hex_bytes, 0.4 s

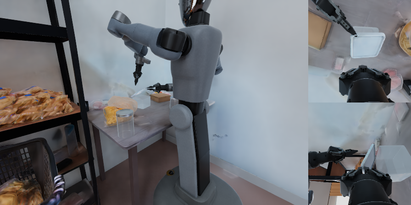R -61 231 1156, -97 -1 -25, -1 100 0, 8. L -165 202 1184, -24 96 13, -49 0 -87, 0. Camera 397, 0 30 95, 100 0 0

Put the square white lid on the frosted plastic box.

7E78467C97EE7E8800FFF800800800800800800FFF
